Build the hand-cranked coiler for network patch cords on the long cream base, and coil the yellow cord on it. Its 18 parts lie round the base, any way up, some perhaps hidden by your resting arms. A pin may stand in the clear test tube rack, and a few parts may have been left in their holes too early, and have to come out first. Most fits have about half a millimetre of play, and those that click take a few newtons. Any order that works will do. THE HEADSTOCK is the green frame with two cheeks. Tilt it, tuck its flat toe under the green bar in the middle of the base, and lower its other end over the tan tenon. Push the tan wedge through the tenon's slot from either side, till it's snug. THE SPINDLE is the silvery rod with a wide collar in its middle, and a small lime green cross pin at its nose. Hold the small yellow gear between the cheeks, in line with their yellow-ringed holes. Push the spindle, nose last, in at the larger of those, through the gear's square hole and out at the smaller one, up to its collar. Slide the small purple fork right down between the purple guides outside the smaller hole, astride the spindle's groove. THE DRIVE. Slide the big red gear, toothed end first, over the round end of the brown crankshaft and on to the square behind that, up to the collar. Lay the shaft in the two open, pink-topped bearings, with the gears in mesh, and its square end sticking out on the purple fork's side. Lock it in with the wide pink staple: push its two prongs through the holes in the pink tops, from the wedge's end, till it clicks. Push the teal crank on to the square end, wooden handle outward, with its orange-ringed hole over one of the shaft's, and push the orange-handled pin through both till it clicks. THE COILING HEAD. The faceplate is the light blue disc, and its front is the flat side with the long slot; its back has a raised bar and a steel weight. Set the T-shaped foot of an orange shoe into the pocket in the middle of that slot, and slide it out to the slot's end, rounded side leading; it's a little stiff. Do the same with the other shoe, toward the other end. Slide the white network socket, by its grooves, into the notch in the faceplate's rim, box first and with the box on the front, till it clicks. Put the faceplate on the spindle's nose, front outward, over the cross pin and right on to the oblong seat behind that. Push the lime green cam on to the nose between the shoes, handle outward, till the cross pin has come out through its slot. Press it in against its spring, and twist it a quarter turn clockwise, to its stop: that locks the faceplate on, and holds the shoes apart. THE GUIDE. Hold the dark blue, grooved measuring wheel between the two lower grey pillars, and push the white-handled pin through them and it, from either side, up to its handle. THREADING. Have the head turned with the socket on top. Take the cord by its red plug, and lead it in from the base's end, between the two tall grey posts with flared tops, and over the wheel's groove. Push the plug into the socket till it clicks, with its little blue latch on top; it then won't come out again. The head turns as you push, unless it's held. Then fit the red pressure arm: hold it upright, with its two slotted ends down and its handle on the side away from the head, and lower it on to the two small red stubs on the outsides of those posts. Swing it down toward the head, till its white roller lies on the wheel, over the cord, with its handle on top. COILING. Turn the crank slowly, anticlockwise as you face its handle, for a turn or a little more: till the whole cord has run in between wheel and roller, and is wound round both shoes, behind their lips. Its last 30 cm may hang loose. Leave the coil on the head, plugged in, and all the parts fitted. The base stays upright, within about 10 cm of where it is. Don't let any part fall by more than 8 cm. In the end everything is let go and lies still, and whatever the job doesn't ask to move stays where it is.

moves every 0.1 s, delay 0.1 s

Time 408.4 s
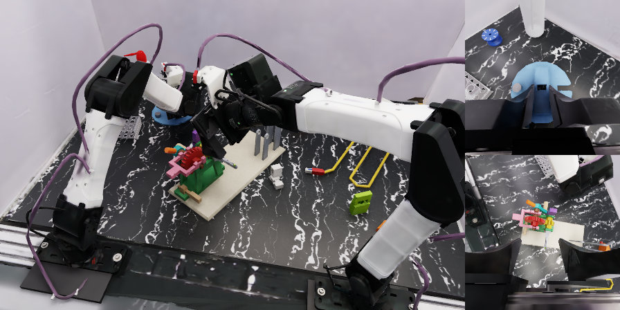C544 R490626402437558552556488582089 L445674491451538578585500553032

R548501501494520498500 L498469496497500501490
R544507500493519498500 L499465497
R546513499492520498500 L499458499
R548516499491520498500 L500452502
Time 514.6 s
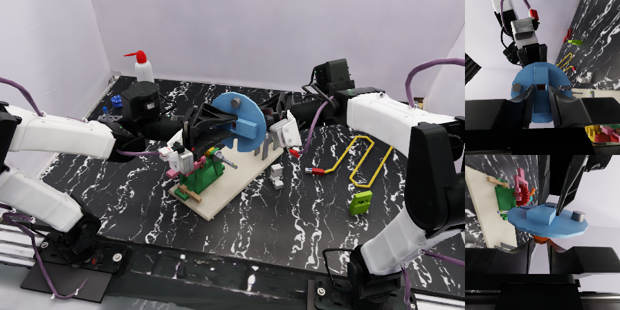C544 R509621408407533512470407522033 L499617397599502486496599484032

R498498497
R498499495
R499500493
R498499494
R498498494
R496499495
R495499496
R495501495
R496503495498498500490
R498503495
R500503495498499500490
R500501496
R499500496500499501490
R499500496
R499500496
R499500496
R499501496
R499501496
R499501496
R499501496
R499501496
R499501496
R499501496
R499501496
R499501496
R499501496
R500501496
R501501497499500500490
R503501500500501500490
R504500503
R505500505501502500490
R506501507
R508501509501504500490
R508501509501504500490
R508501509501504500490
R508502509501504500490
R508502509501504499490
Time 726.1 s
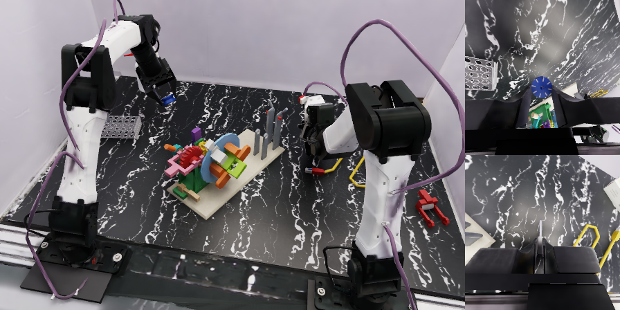C544 R557674445505553584596474510012 L449654476521594528588470538043

R492431529525496498490 L504502481490498497490
R494431531526498499490 L499504485492498499490
R495431531526499500490 L498504487493499499490
R496431531526500500490 L498504487493499499490
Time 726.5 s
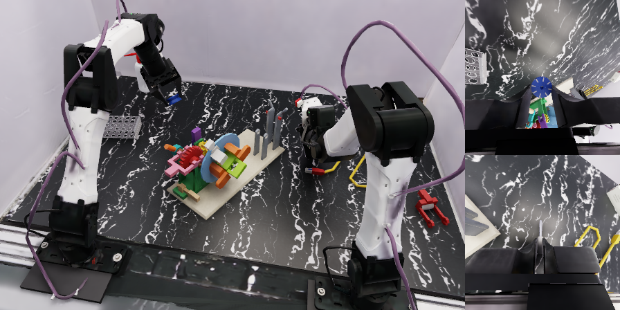C544 R556673445503553585595472514012 L451654474522594525586469539043

R491433521525496499490 L510501482491499496490
R487441510522491497490 L523497478489499493490
R483455498517486495490 L535494475487498490490
R483473489512484494490 L542491475488499489490
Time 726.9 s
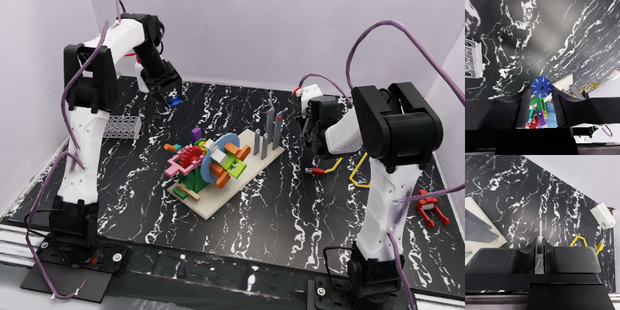C544 R553660447498540592593468516012 L454653469527595517584468544043

R484482487509483493490 L548490475488499488490
R485482487510483493490 L547492475487499487490
R486479489511482493490 L545492476486498487490
R485476490512482494490 L544492477486497487490
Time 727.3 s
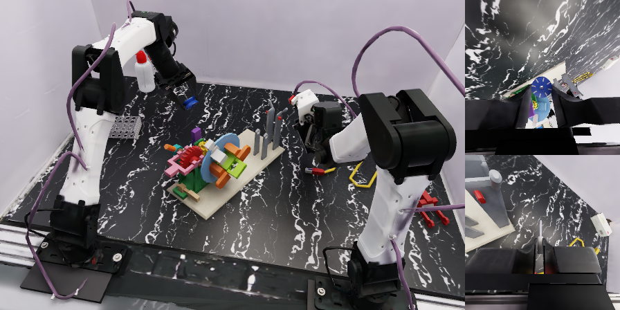C544 R550660441487541590588463529012 L467649463536593510581464547043

R485476491512481494490 L544491477486497487490
R486477491511482494490 L545491477487498487490
R488477492511482494490 L546490477487498487490
R489477493512481494490 L547490477487498486490
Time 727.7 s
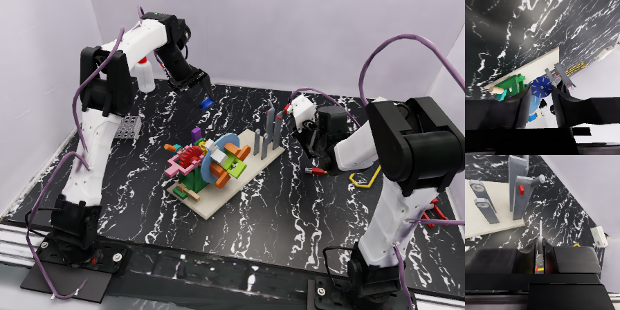C544 R545657434471538588578455545012 L481646456548588499575460553043

R491479492511482494490 L546490478487498486490
R492482490512483494490 L547490478487498486490
R491481489513483494490 L547491479487498486490
R491482488514483494490 L547492478487498486490
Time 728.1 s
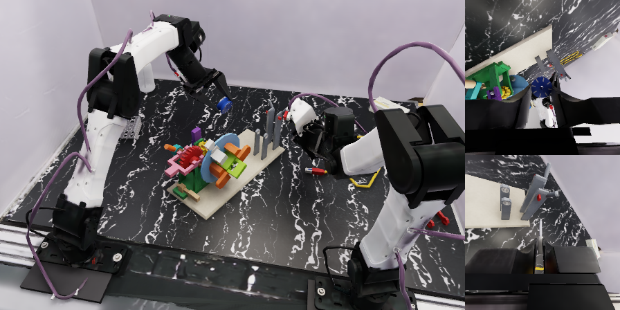C544 R542654430459535584566448554012 L494642450558581491569457559043

R492480489515484495490 L547493477486498486490
R491478489516484495490 L546492477487499485490
R491478490516485495490 L545488479488499485490
R489477491519487493490 L543492480490499486490
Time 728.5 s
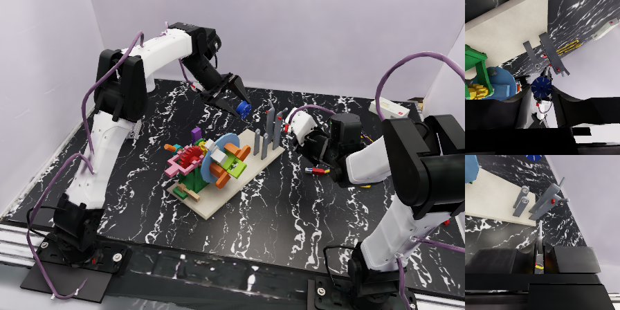C544 R540653424448532579555441560012 L507642443566573482563459565043

R489477493521489492490 L540494481492499487490
R491479496519493494490 L530497485494500489490
R489486499514496497490 L519496490497500492490
R485490502510499499490 L509493496500500493490
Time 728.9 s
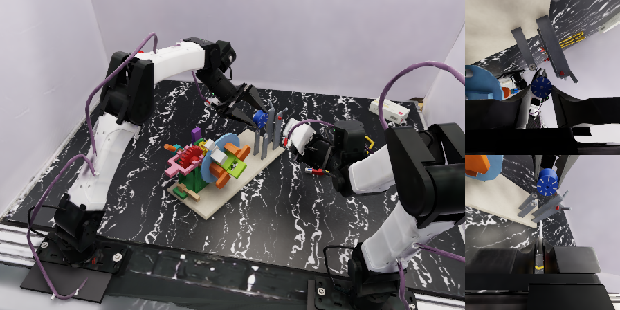C544 R538651421443527578546432557012 L517645437571567476561461569043

R485495503508501501490 L503496498500500495490
R490500504506503501490 L500496497500500496490
R496503505504505501490 L500493497501501496490
R499502506503506502490 L500493497501501497490
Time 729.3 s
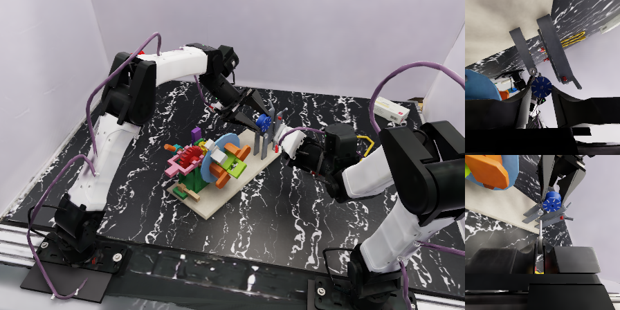C544 R533652420441526576543430557012 L517648436571566475560462570043

R498499506503505503490 L500492497502501497490
R497500506503505503490 L499493497502501497490
R497501505502505503490 L499495496501501497490
R498500505502505503490 L499494497501501497490
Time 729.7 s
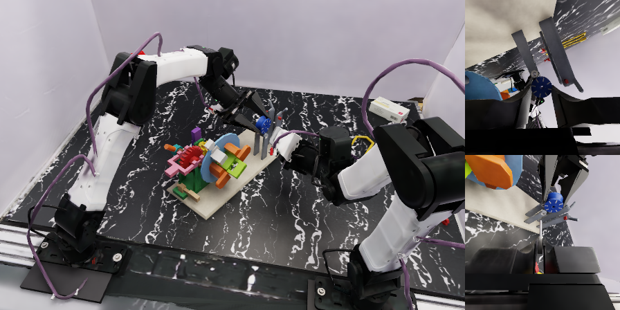C544 R531654419443527577543430557012 L517649436571566475560463571043

R501498505503504504490 L500492497502501497490
R503496506503504504490 L500491497502501497490
R503496505503504504490 L500491497502501497490
R502495506503503503490 L500492497502501497490
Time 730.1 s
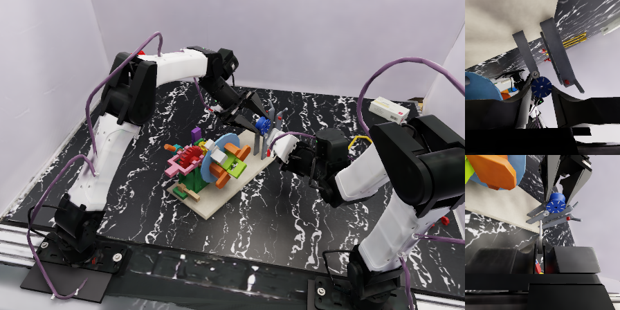C544 R530655419443528578544430556012 L517649436571566475560463571043

R502495506504503503490 L500492497502501497490
R501495505503502503490 L500492498
R501494504503502502490 L500492498
R500492503503501502490 L500492499
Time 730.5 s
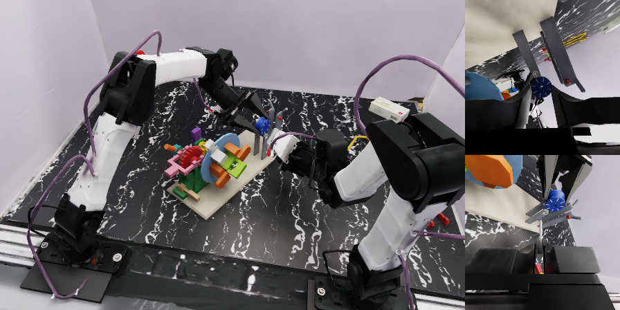C544 R531656420445526579546430555012 L517649436571566475560462570043

R500494502503501501490 L500493499
R500496501 L500495500
hold
hold
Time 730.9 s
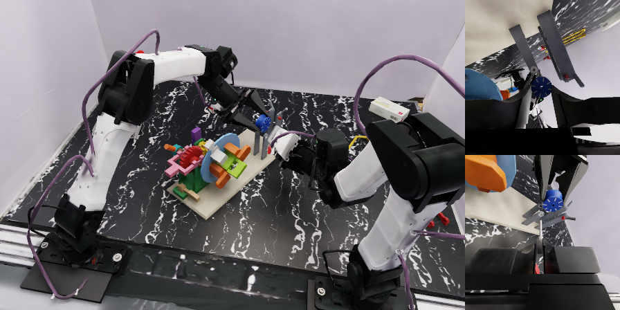C544 R531653421445523581548429552012 L517647435572564475559460570043

R499502499 L500502500
R499502499 L500502500
R500502499 L500502500
L500502501
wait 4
L499502501
L499502502
L498504503499499501490
L498507504
L498508505
L498508505
L498508504
L498508505
L498507504
L498507504
L499507503
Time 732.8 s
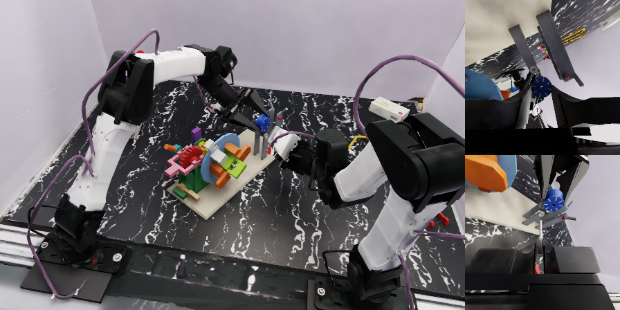C544 R531654421445523580548430553012 L517647436573564476559459570043

L499507502
L500506501
L501503500
hold
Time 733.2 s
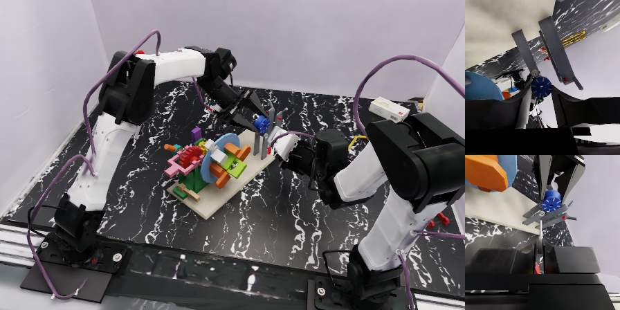C544 R531654421445523580548430553012 L516648436572565475559461570043

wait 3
L501499499
L502501498499500501490
L503503497
L502506497498501502490
L502508497
L502510497498501502490
L501511497497500503490
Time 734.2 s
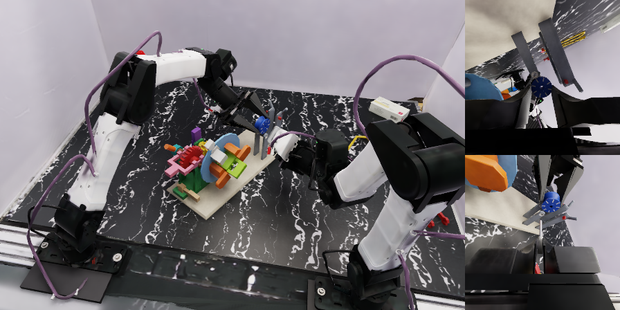C544 R531654421445523580548430553012 L517649437572564475559461570043

L501511497498500503490
L501510496498500503490
L501510497498500503490
L501511497498500503490
L501510497498500503490
L501510497498500503490
L500510497498500503490
L500504498
L499498499
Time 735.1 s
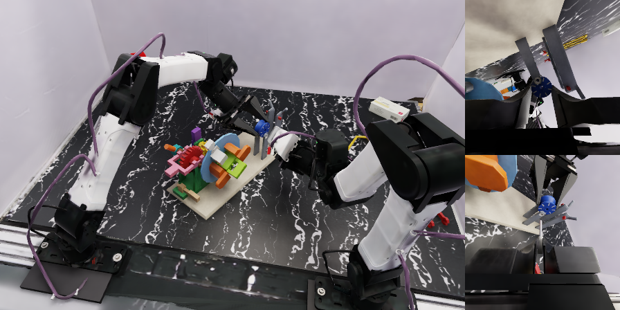C544 R531654421445523580548430553012 L517652436572565473560463571043

L499497499
L499497499
L499497499
L499497499
L499497500
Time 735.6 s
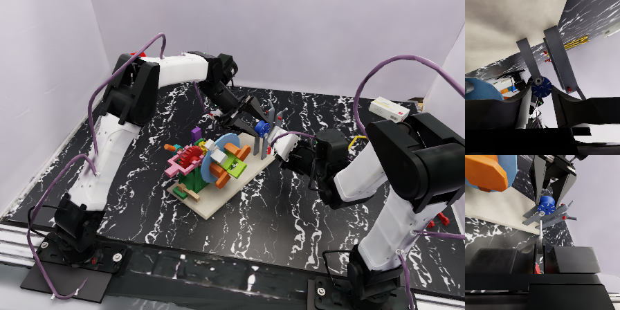C544 R531654421445523580548430553012 L517653436571565473560464571043

L500496500
L500495500
L501495500
L500499501
L500502500500500500490
L501505500
L501508500499500501490
L501508500
L501511500498500501490
L500514500
L501514500
L501514500
L501514500
L500514500
L500514500
L501513500
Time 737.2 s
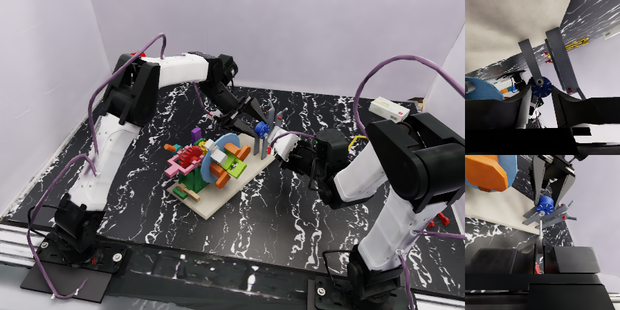C544 R531654421445523580548430553012 L517654436570566473560465572043

L501510500
L500506499
hold
hold
